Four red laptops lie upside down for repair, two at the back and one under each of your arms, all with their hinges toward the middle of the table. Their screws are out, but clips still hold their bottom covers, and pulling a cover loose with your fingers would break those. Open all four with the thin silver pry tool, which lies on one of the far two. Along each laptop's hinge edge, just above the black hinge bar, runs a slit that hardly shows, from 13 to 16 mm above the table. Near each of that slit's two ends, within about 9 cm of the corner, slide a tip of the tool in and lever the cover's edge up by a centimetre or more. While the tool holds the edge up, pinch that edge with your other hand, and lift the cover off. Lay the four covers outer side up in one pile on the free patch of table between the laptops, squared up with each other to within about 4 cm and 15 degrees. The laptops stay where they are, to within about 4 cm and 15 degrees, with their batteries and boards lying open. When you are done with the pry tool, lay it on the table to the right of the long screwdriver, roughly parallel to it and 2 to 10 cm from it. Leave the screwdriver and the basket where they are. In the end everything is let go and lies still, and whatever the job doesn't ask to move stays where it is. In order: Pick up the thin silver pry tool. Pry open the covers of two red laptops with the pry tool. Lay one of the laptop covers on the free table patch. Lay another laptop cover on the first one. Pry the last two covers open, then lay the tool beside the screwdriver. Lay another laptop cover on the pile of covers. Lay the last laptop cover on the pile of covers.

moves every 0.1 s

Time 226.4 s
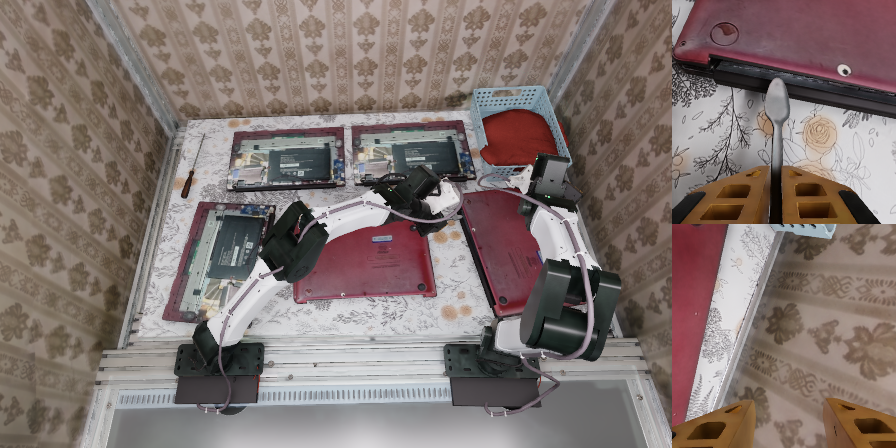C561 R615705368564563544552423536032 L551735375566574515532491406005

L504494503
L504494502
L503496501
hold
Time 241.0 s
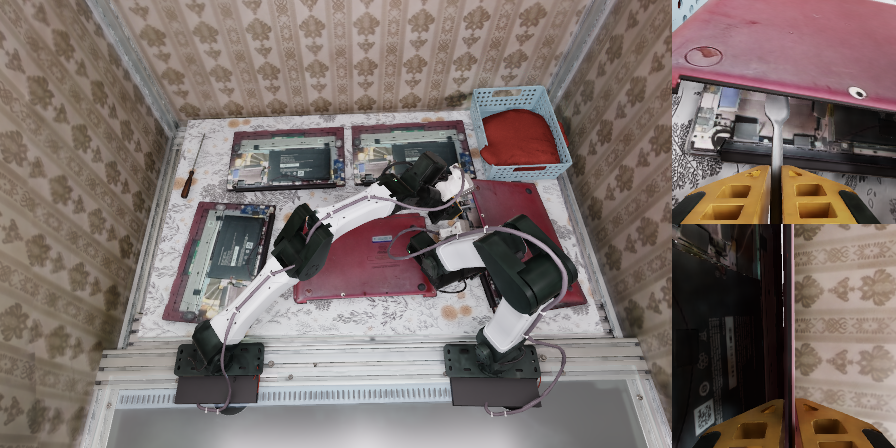C561 R581727349584529546531405503003 L561729381577563510523487403005

R498474500501500487498 L500502499
R499472500500498483498
R499474501499496484498
R498476503499495484498
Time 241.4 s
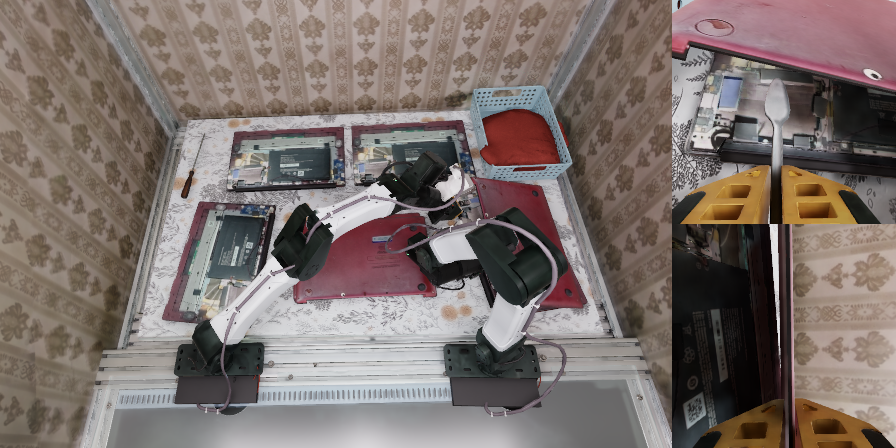C561 R581726348587527542530405499003 L561729381577563510522487403005

R497476505498493485498
R496477507497493484498
R496478507497492485498 L499503500
R496478507496492485498 L499503500
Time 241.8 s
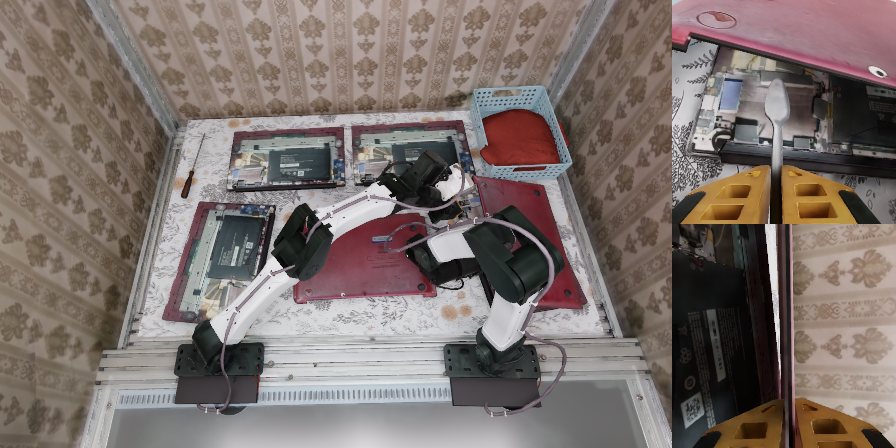C561 R580726348587526542530405497003 L561729381577563510522487403005

R498479506496492485498 L499503500
R499480506496493485498 L499503499
R501482505497494486498 L499503499
R501485504498495489498 L499504499
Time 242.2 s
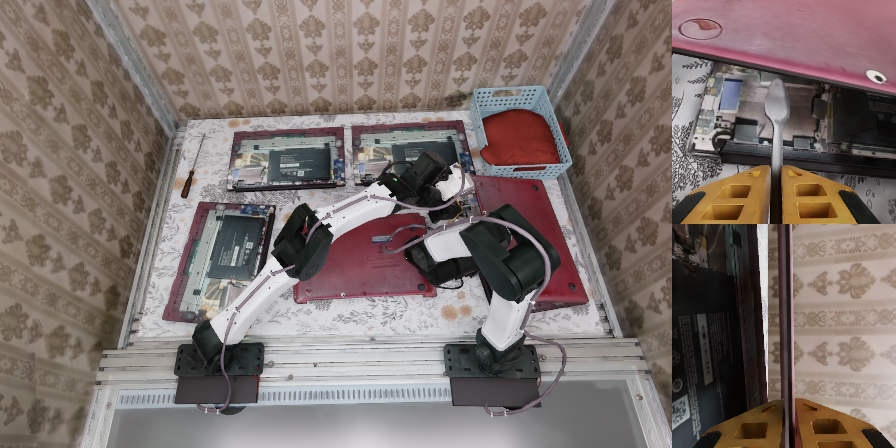C561 R580723349587521544523403501003 L561729381577563510522487403005

R501488502499496492498 L499503500
R500492502500497495498 L499503500
R500495501500498497498 L499503499
R500498500 L500503499
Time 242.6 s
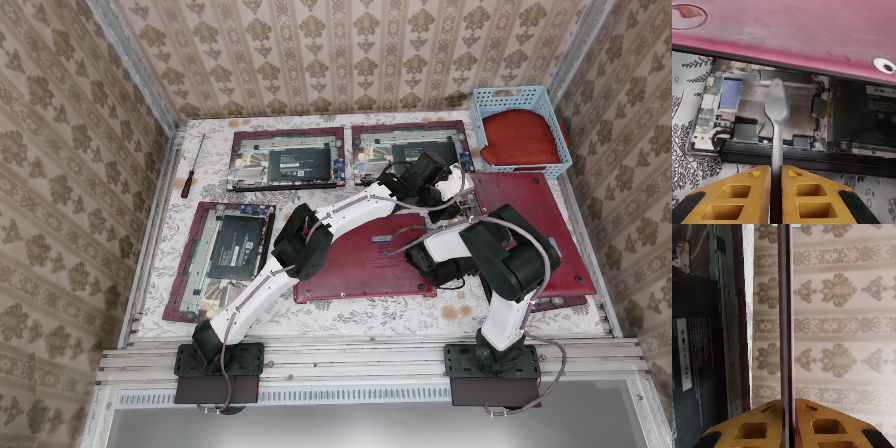C561 R581720349587516547517401502003 L561729381577563510522487403005

L500503499
L499503500
L499503500
L500503500
L500503500
L500502500
L500502500
L500502500
L500502500
R500499498 L488502501
R499496497 L476502502
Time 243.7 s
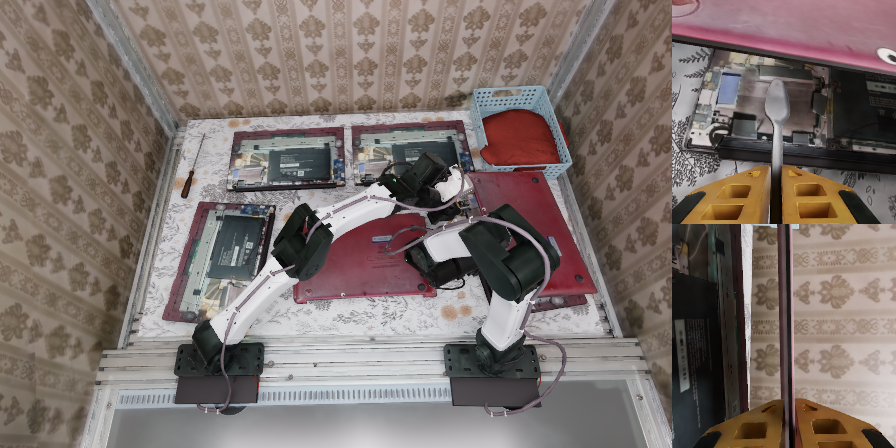C561 R581720349587515548516401503003 L559732379575565508523486404005

R497494496500500502498 L464498503
R496491494500500503498 L460478513504500496496
R496491494501501504498 L466461521507499491496
R493491492501500506498 L468453524509499490496
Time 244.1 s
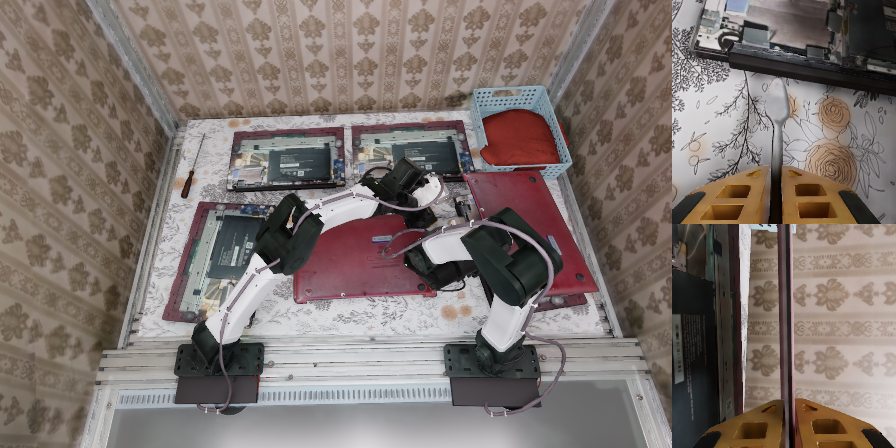C561 R579718348585515550516401504003 L545735380572569506525483405005

R490492491500499508498 L468456521508501491496
R487491489500498509498 L466462517506502493496
R492494491500499508498 L476471512505502495496
R490495490498498507498 L474472513505502495496
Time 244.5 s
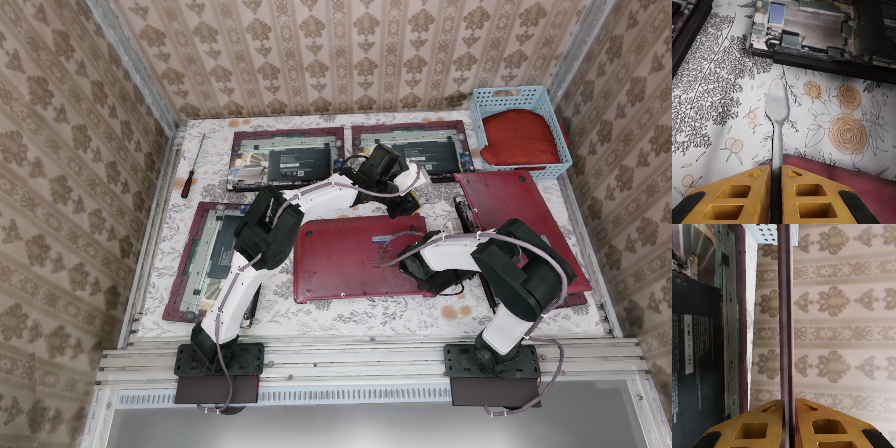C561 R575715346581520554522402504003 L535728385575566508525484404005

R487494488497496507498 L471472511504502496496
R482492486496493507498 L464470512504502496496
R487493488497496506498 L470471512504502497496
R487493489497495505498 L467471511503502497496
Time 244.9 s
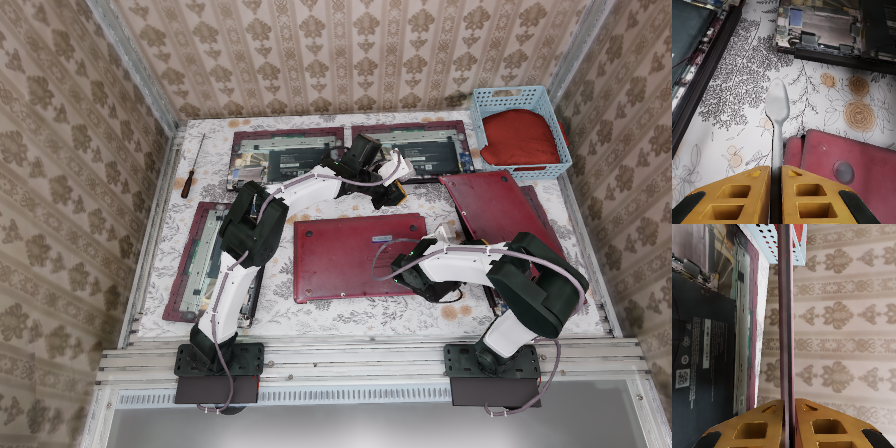C561 R570712343575525562526404507003 L526724389576564510525486404005

R483492490496493505498 L465475507502502498496
R477489490497490506498 L459477505
R483490492497493505498 L466480504
R482490494497493504498 L465480506500501500496
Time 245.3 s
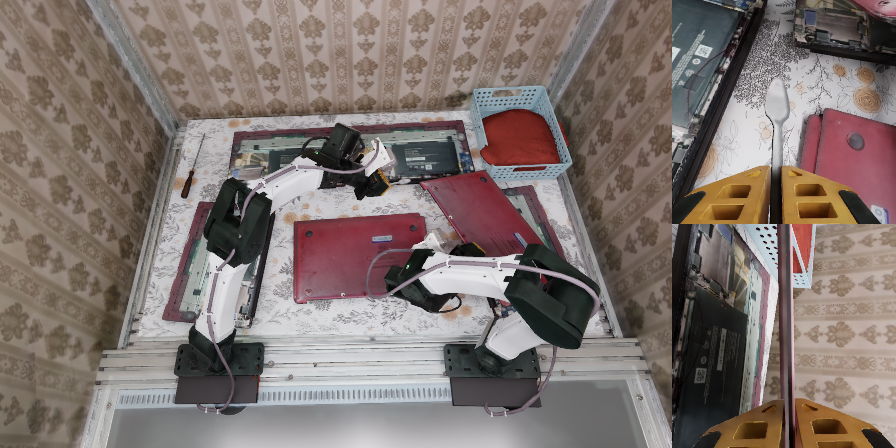C561 R564709340565529570529405513003 L515718394577563512525487404005

R480490495496492503498 L463483505500500500496
R474488496496489504498 L457484505
R481490497496492503498 L465485503
R482491498496491502498 L465488505501497499496
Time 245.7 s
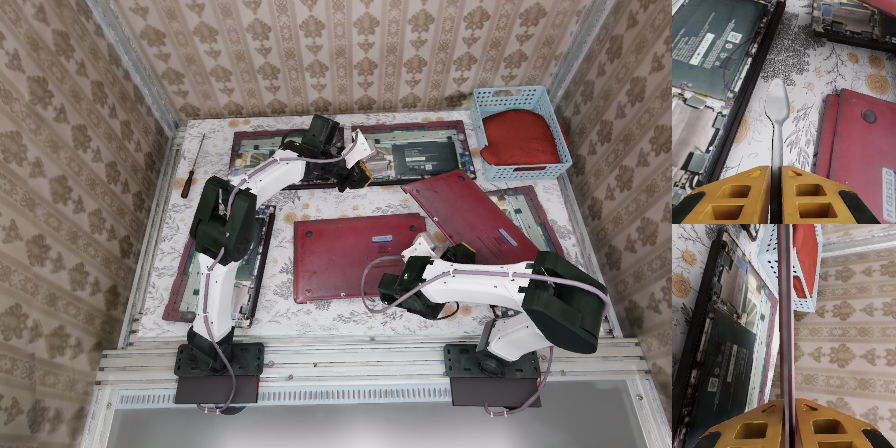C561 R557706339555532577530406518003 L504715398576563513527487405005

R480492498496490501498 L464493505501494500496
R473490498496487502498 L459496507501492500496
R477492499497490503498 L468491510503493499496
R477494500498490504498 L467490515505491498496
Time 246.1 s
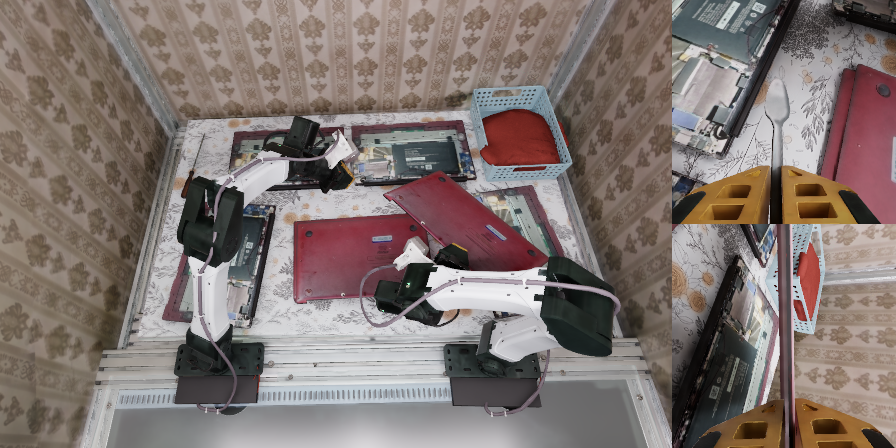C561 R552704338545534583525406525003 L493717398574565517535485408005

R475496500498489504498 L466491517507489498496
R469496501498487505498 L460493518507487499496
R473497502499490506498 L466491518506488499496
R473497503500490507498 L465491521506487499496
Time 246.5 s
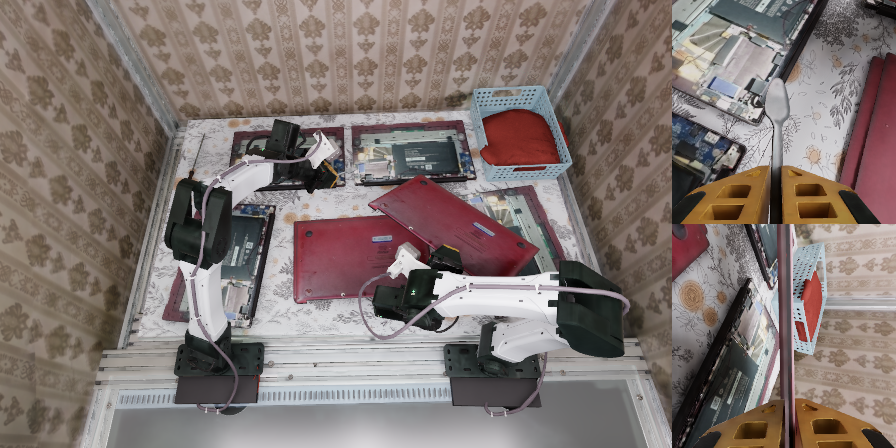C561 R548703337535535587520407530003 L483718402572565526543487411005

R471497502500489507498 L464492522507486499496
R468497502500487507498 L458494522506484500496
R473498502500490506498 L465493519505486500496
R474500502501490506498 L464492521506486500496
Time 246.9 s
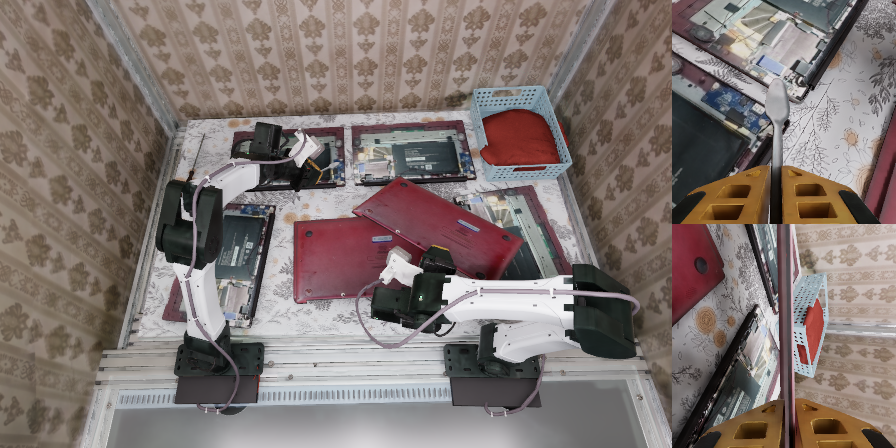C561 R542702337524537590517407533003 L472720406568564535554489416005

R474501502501490505498 L462492521506485500496
R472501501501488506498 L456494521506483500496
R476501501501491506498 L463493519506485500496
R476501501501491506498 L462492520506485500496
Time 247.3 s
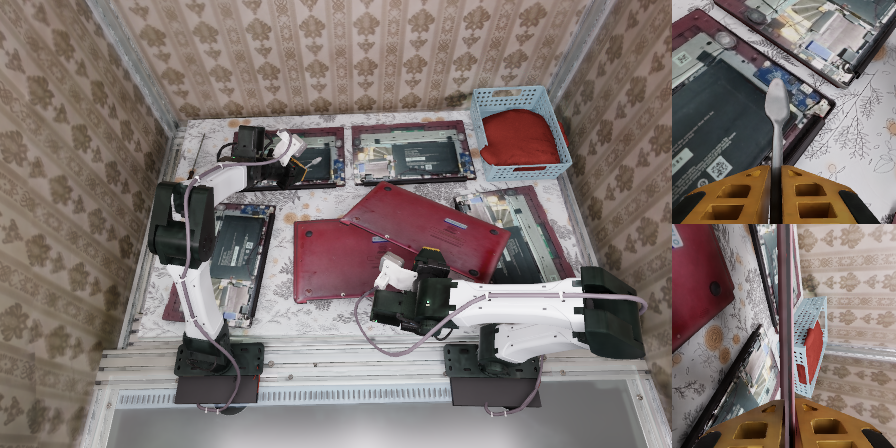C561 R538702337515537592512407535003 L462722410563564544564490424005

R474501501501490506498 L462491521507485500496
R473502501501489507498 L456492522507484500496
R476500501501491508498 L462492518506486500496
R474500501501491509498 L461492519506485500496
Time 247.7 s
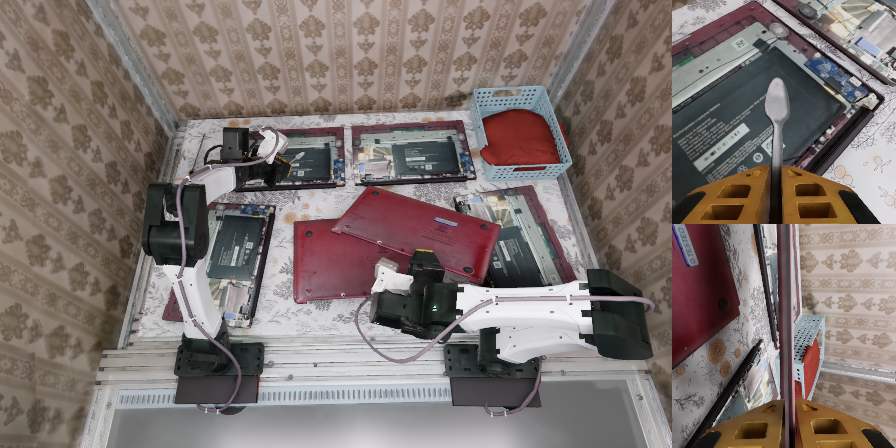C561 R535703337507536593507407536003 L451723414556563553573492432005

R472500501501491509498 L461494520506485500496
R471501500501489509498 L455496521506483500496
R474499500501491509498 L461496518505485501496
R473499500501491510498 L460500518504485501496
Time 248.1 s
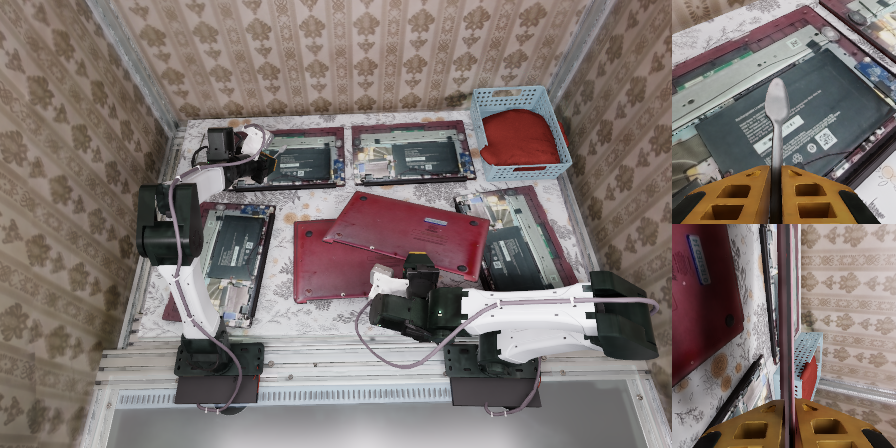C561 R532704336500536593502407536003 L441722419549561562581495441005

R471498500501491510498 L459503518503485501496
R470499499501490511498 L454506520503483501496
R473497500501491511498 L460507518503485501496
R472496500501491512498 L459511519502485501496
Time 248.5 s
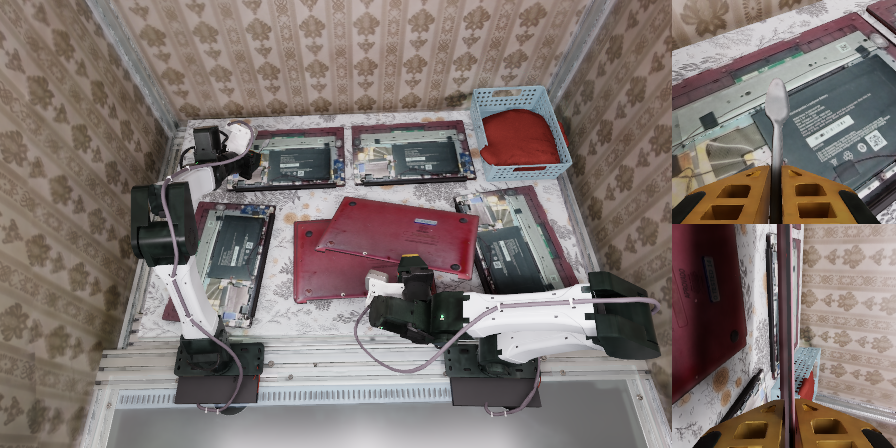C561 R529706336493535593498406535003 L430722423541559569587497451005

R471495500502490512498 L458513520502484500496
R469496499502489513498 L452513523502482500496
R472494499501491513498 L459508521503484501496
R472493499501491514498 L457504523504484501496
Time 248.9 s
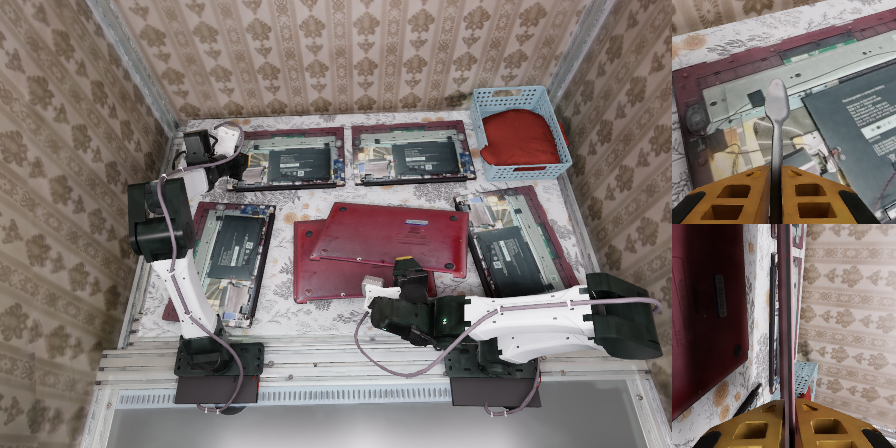C561 R526708336487535593494406534003 L420727426532561573593496463005

R471492499502491514498 L456501526505484501496
R471495498502491514498 L450502528506482501496
R474493499502492514498 L458503523505485501496
R473493499502492514498 L459508521504485501496
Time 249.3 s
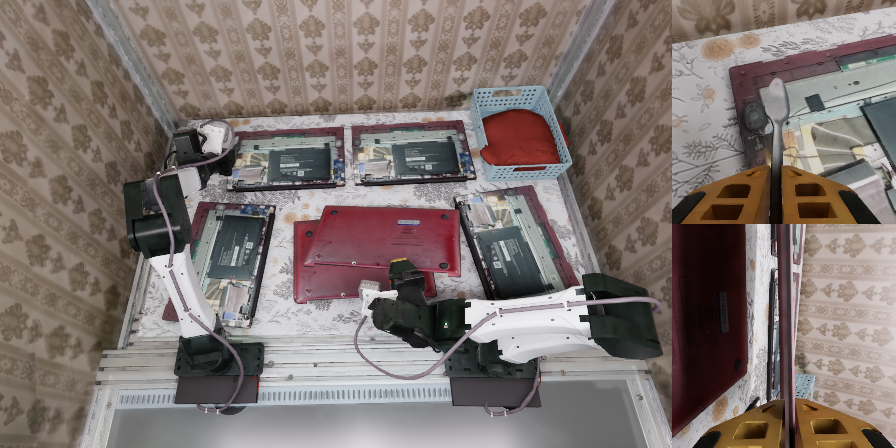C561 R523709336481533593492405532003 L410728430522559577597497474005

R474494499502492513498 L461508521504486501496
R475495499502493513498 L461509522505486501496
R476494499502493513498 L464507518504487501496
R476493499502493514498 L468507516504488501496
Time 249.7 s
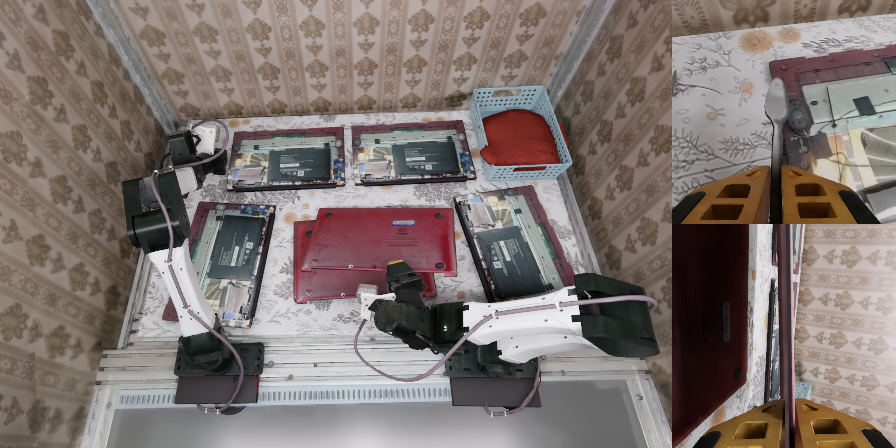C561 R522711336478531592490405529003 L402732434515559579598498483005

R476493499501493514498 L474506515505490501496
R476493499501493514498 L476507514505491502496
R476492499501494514498 L478507513504492502496
R478491498501494514498 L478506512504492501496
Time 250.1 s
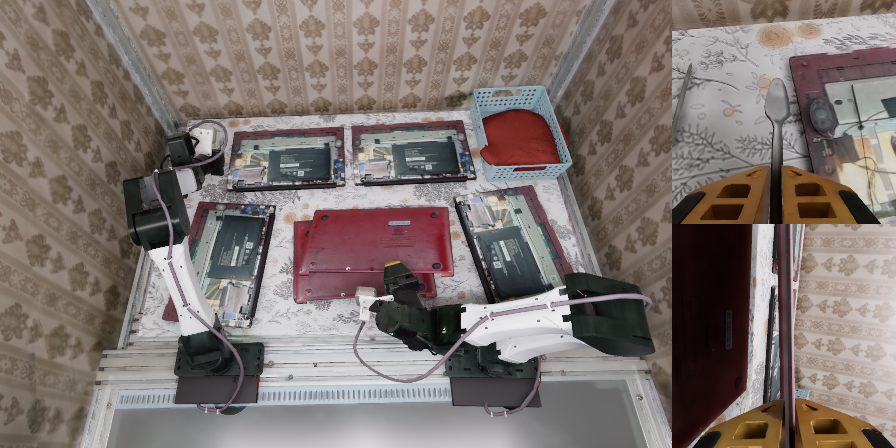C561 R520713336475529592489404528003 L399735435512558580599498487005

R479490498501494514498 L480503512504492501496
R479491498501494514498 L481504511504493501496
R478492499501493514498 L483506510504493501496
R478492498501493514498 L484507509504494501496
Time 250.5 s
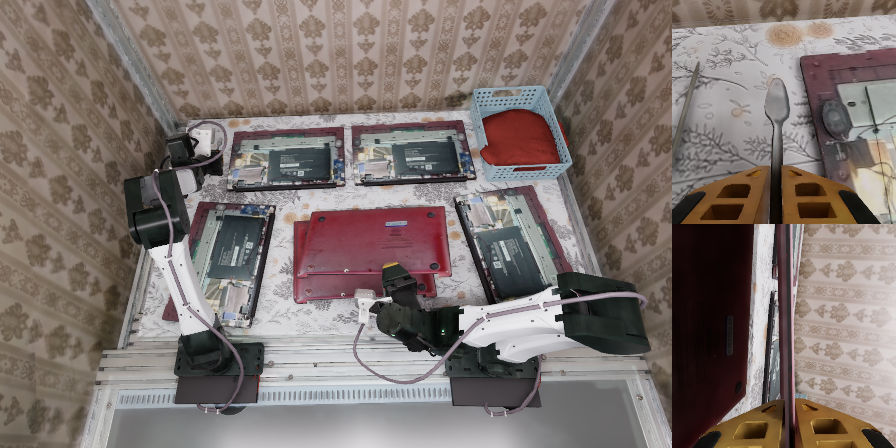C561 R519714336473528592488404526003 L398736436510558581599498489005

R479490498501494514498 L485505508503494501496
R480487499500495515498 L485503508503495501496
R481487499500495515498 L485502507503495501496
R482487499500496514498 L486502507503495501496
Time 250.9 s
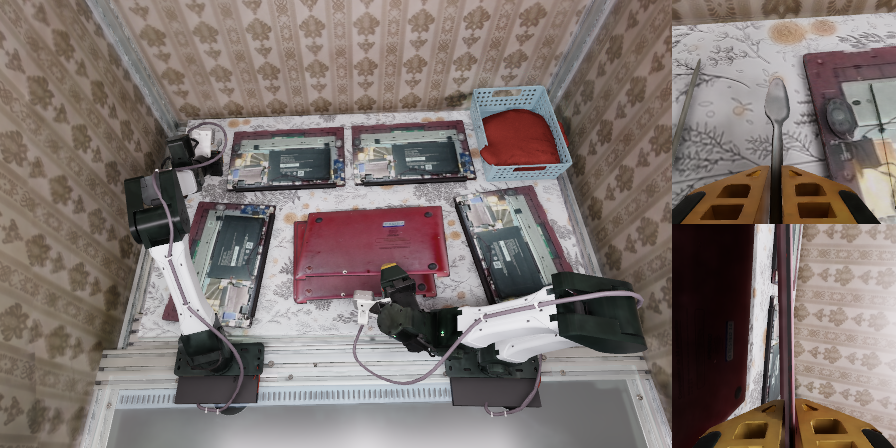C561 R518714336471527592488404525003 L397737437510558581599498489005

R483488499499496514498 L487501507503495501496
R485488499499497513498 L487501507503495501496
R487488500500497512498 L489501506502495501496
R489488501500499511498 L492500504502497501496
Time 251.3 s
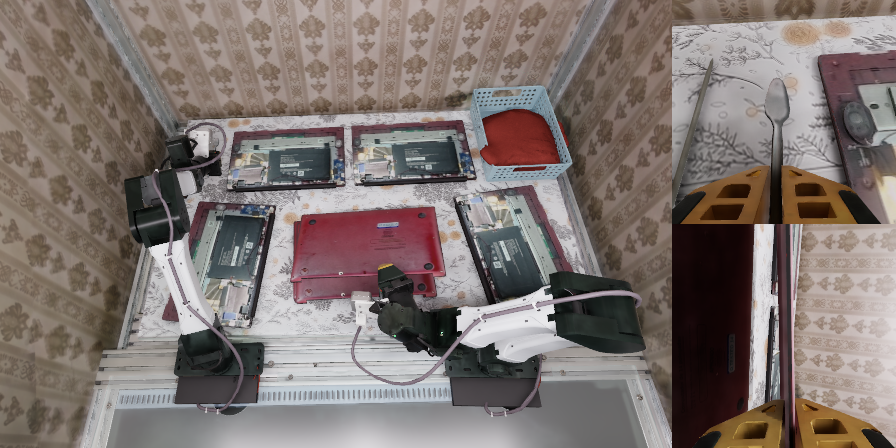C561 R516714336467527590492404526003 L395738438507556582600499492005

R492489501501499510498 L495498503
R495491501501500507498 L499498502
R497493501501501505498
R499496501
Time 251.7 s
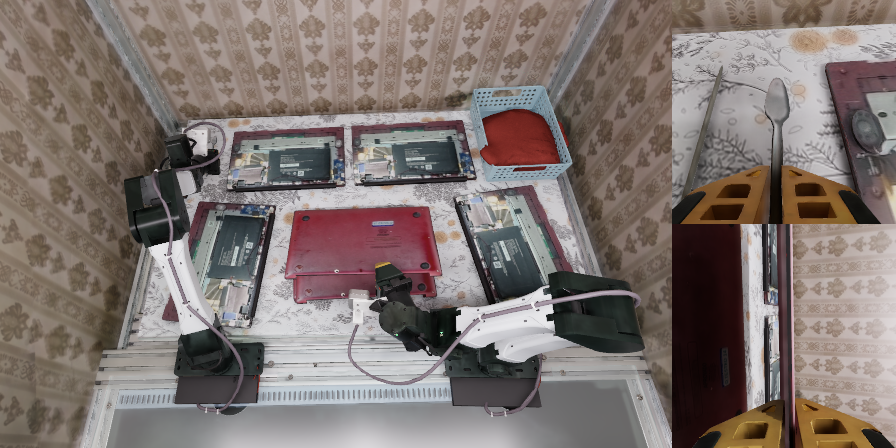C561 R514712336465525590498403525003 L394737439505555583600500493005

hold
hold
hold
hold
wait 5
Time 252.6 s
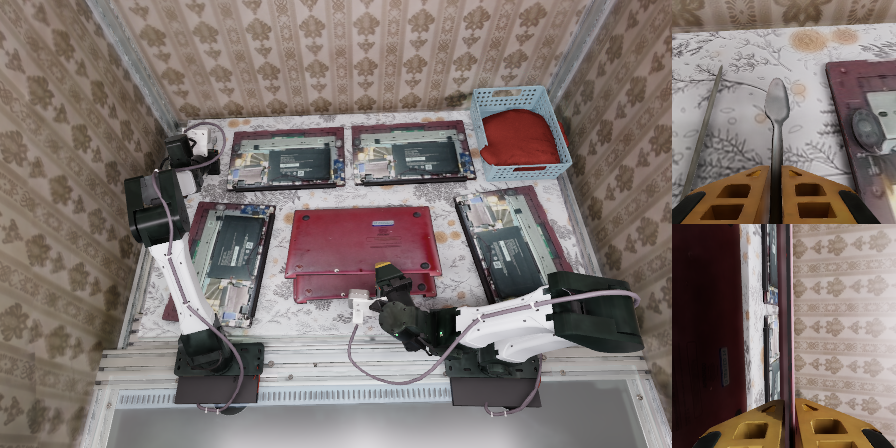C561 R514712336465524590498403525003 L394737439505555583600500494005

hold
hold
hold
hold
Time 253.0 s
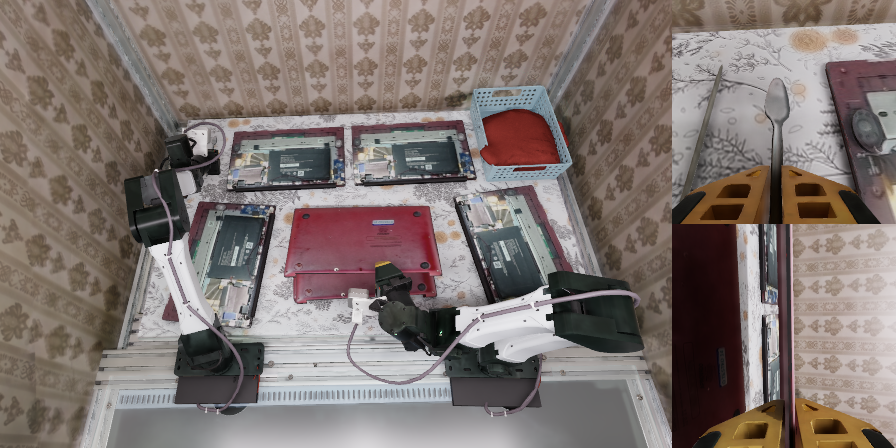C561 R514712336465524591499403525003 L394737439505555583600500494005

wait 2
R500507500 L501504499
R500513500 L501508499
R501520500 L501513500
R502523500 L500516500
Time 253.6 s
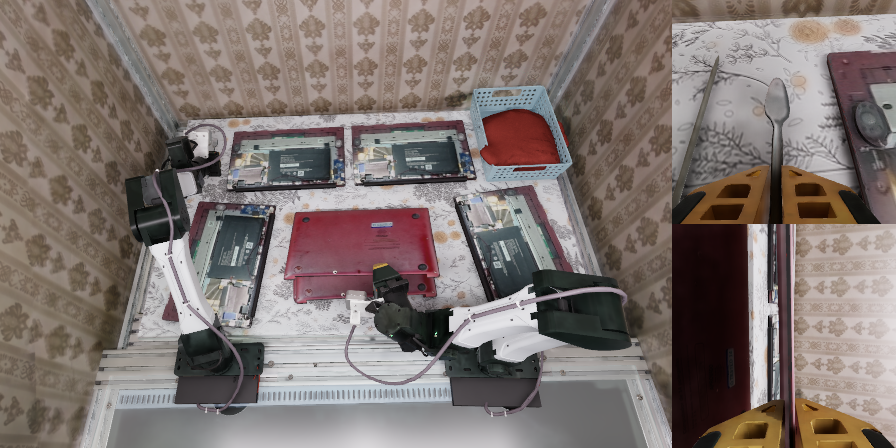C561 R513715336466525591496403525003 L394740438506556582600500494005

R504524499500499503498 L500514501
R505524499500499504498 L500510501
R504517499500499505498 L500503501
R503513500500499505498
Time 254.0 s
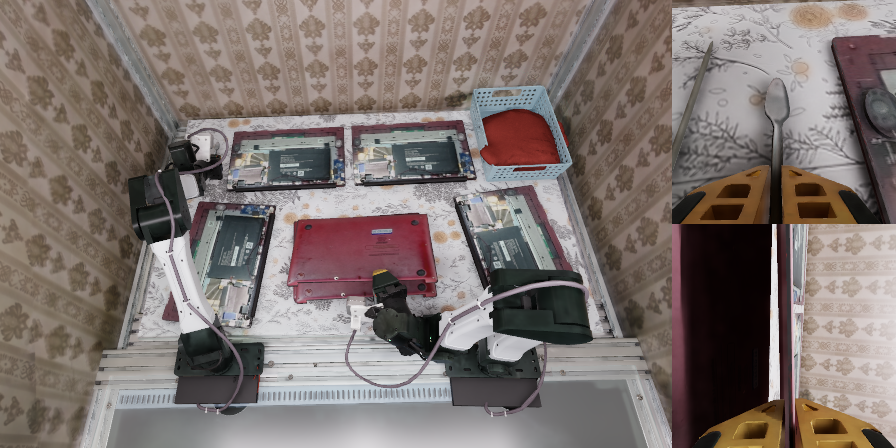C561 R513723336466526591495403526003 L394743439506556583600500494005

R503505500500499505498
R504503499500499505498
R505502499500499503498
R507504499 L501502499
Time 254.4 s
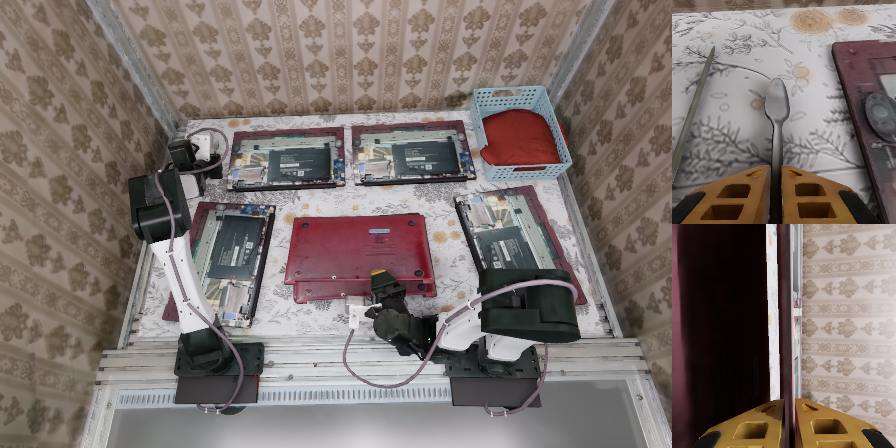C561 R512723336465524591499403525003 L394743439505555583600500494005

R508505499500499500540 L501503498500500500517
R508506499500499499540 L501504497499500499517
R507506499499499499540 L501504497499500499513
R503504499499499498524 L501504497
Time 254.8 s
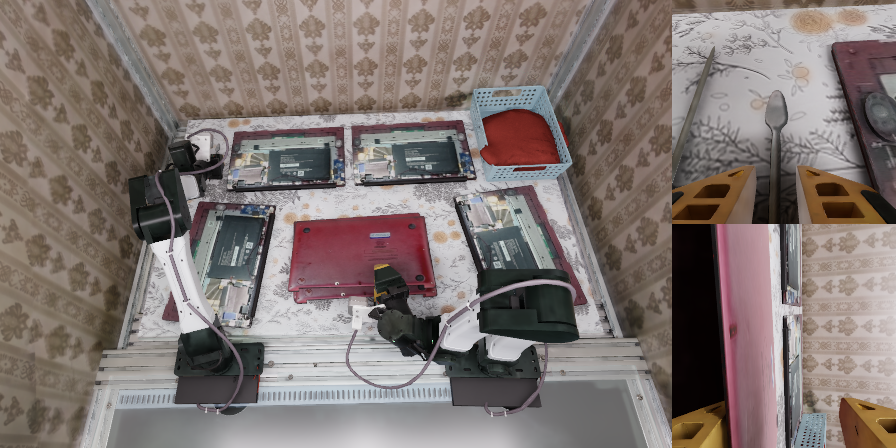C561 R514724336465523591500403525054 L394743439505555584600500494021

R501503499499499498516 L501503498
R500502499500499499505
R500502499
R500502499
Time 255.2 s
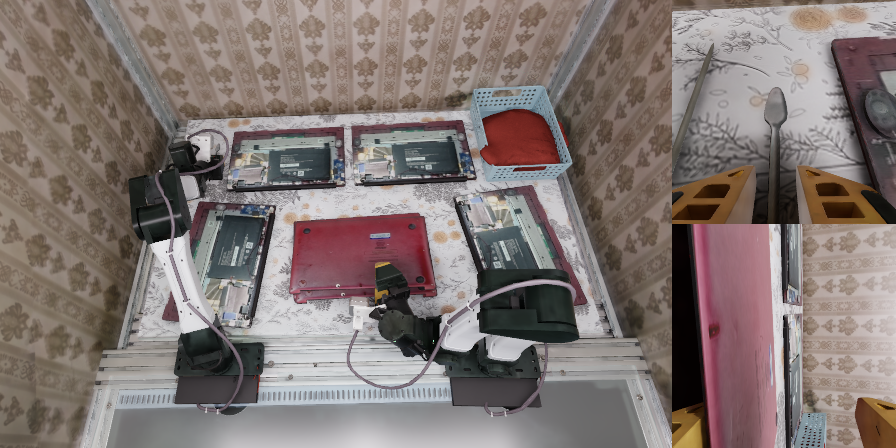C561 R514724336465523591500403525064 L394743439505555583600500494021

hold
L501493499
L501486498
R499503500497499497500 L501474493
R499504500494499496500 L502463488
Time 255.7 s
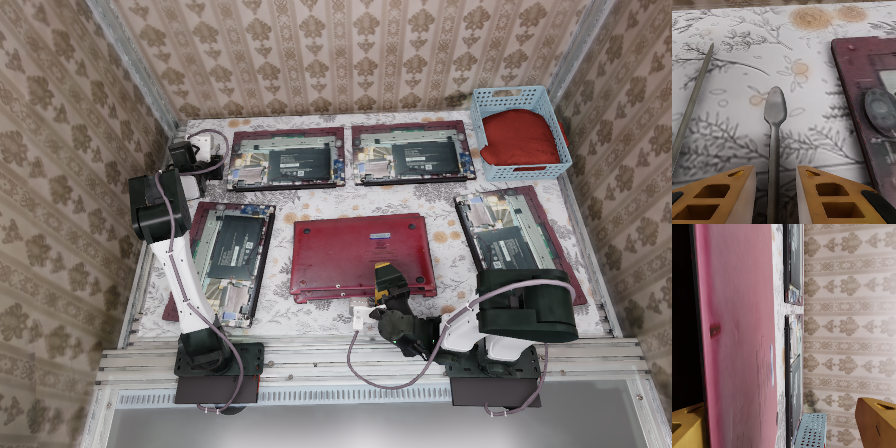C561 R514724336465524591499403525064 L394743439505555583600500494021

R498505499489499494500 L504452479
R497504500486499494500 L504442475
R497505501487500494500 L502443479
R500511500485500490500 L502445477
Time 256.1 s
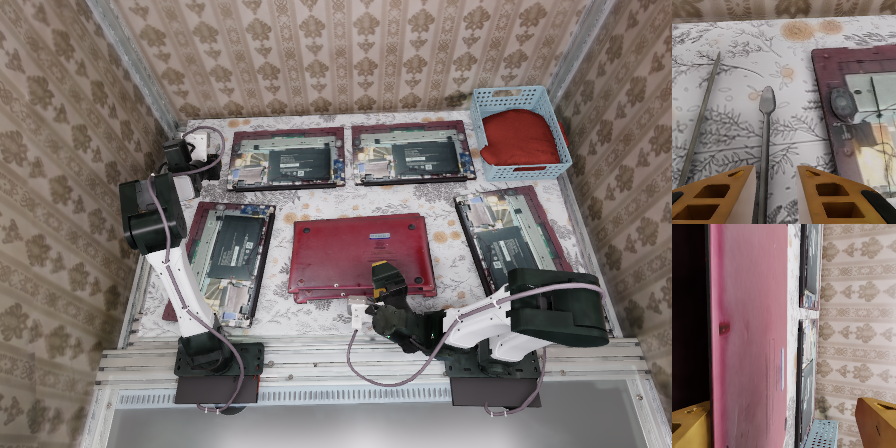C561 R513725335464535587494407535064 L396733431506556583600499493021

R502514499483500488500 L503451472
R502510499484500489500 L504458470
R502508499481500489500 L504455472
R503510498478500488500 L504454473
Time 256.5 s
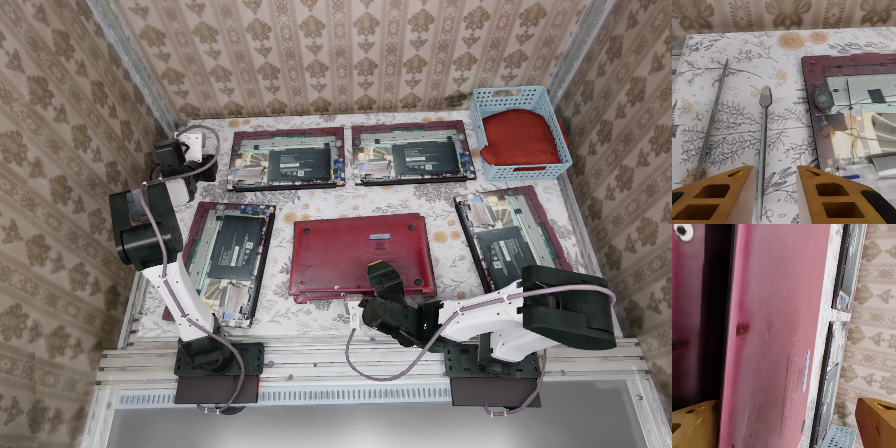C561 R513727335468551580484414549064 L397724423506556583600499494021

R504510497475500487500 L503464479
R506510496473500488500 L501473487
R508510494472500488500 L500482493
R509511492471500488500 L500487494
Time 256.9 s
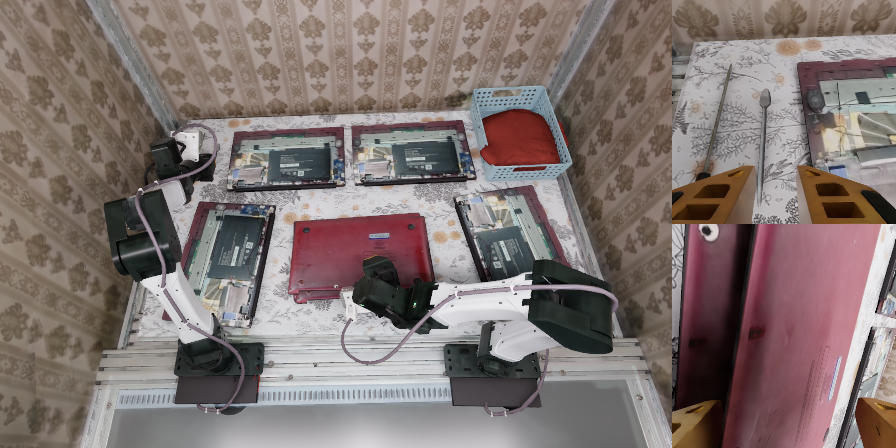C561 R512728335473571565477429567064 L398719420506556583600499494021

R510512489470500487500 L500486495
R511514487469500486500 L500485495
R513512484472500487500 L500485496
R514510481474499489500 L500486498
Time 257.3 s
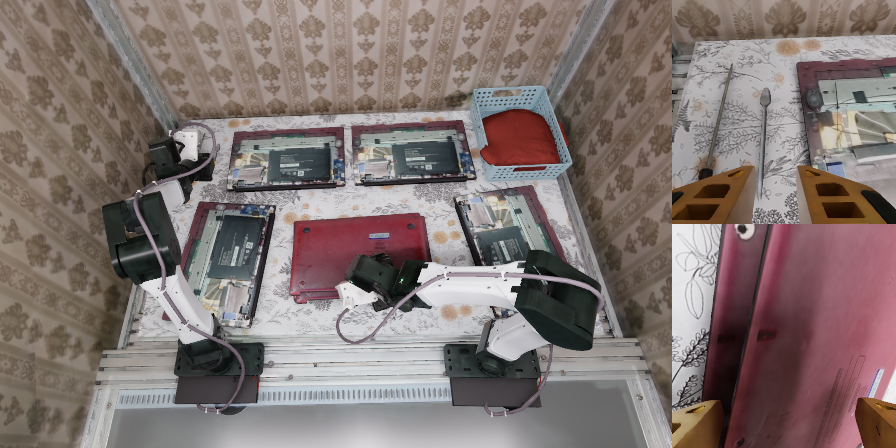C561 R513729334481587546472450582064 L397717419506556583600499494021

R517505476480499491500 L500492499
R519500474485500492500
R520489474490500494500 L500503500
R520476475494501496500 L500502500
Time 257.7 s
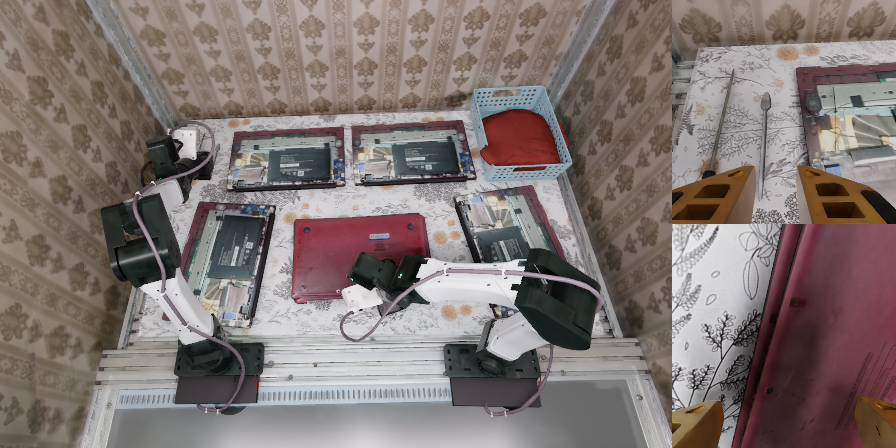C561 R517730330486592536469462587064 L398715419506555583600499494021

R519464479497501498500
R518461483497501498500
R518465488497501497500
R519471489497501495500
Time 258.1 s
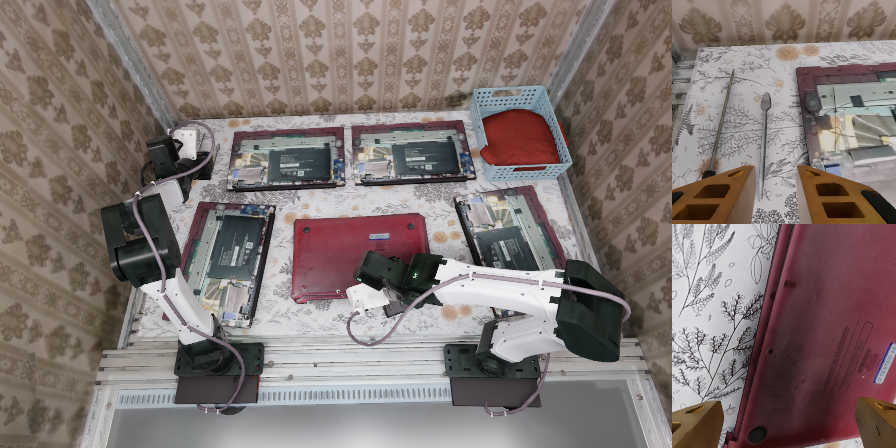C561 R518720327483592536470460587064 L398715419506555583600499494021

R519476489497501495500
R517479490497501495500
R516481491497501496500
R514482492497501496500
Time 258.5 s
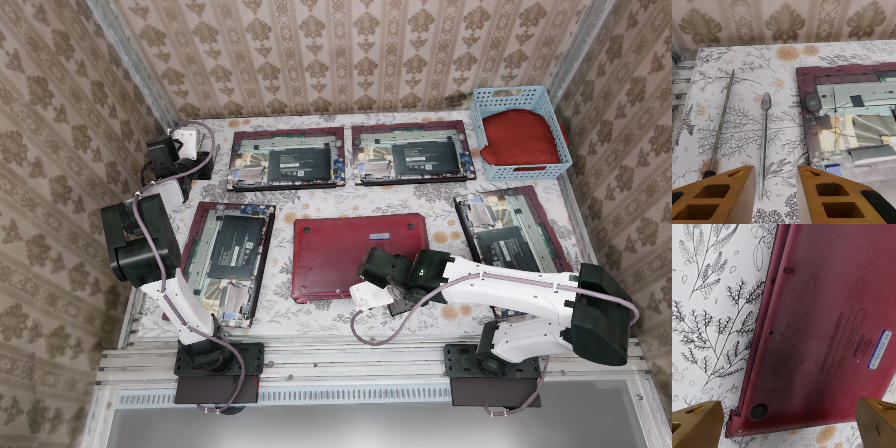C561 R520716326484592536470461587064 L398715419506555583600499494021

R513482492498501497500
R512482493498501497500
R512481493498501498500
R511483493498500498500
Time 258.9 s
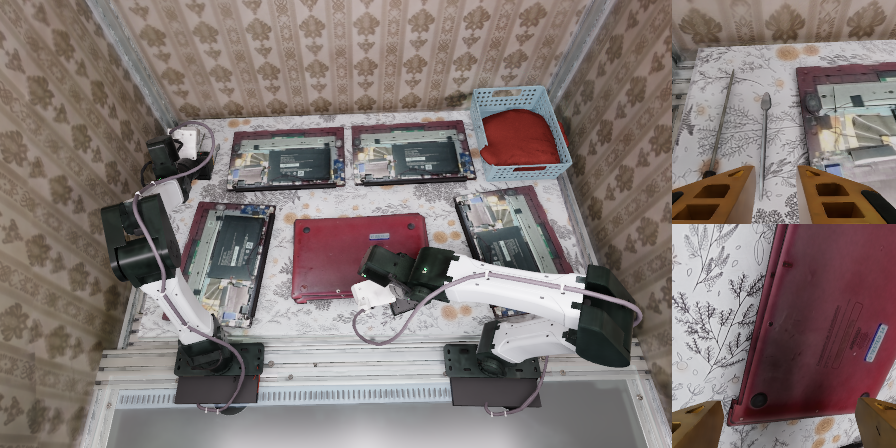C561 R522713325485592535470462587064 L398715419506555583600499494021

R511486493498500498500
R510489494498500497500
R509490494498500497500
R508490494498500498500
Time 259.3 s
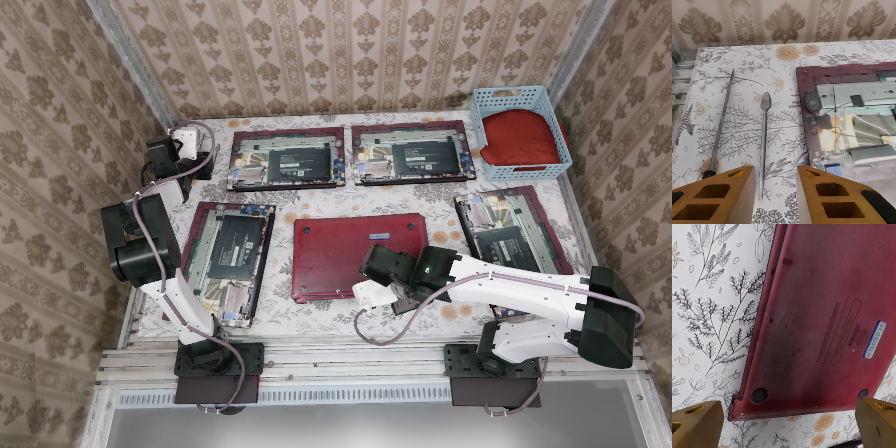C561 R522712325485592535470462587064 L398716419506555583600499494021

R508491495
R508493495
R508496495498500498500
R506500496498501497500
